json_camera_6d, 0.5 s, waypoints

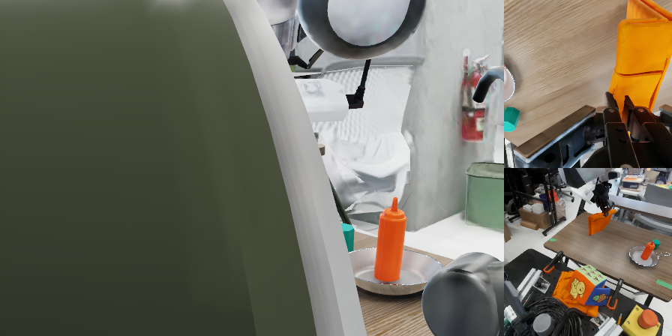R -22 29 825, -8 83 56, -97 6 -24, 9. Camera 370, 0 -97 -23
{"arm": {"position": [-0.022, 0.029, 0.825], "rotation": [0.236, 0.558, -0.795, -0.968, 0.064, -0.242], "gripper": 0.009}}

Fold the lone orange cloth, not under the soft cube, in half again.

{"arm": {"position": [-0.082, 0.071, 0.824], "rotation": [0.222, 0.565, -0.795, -0.972, 0.061, -0.228], "gripper": 0.000}}
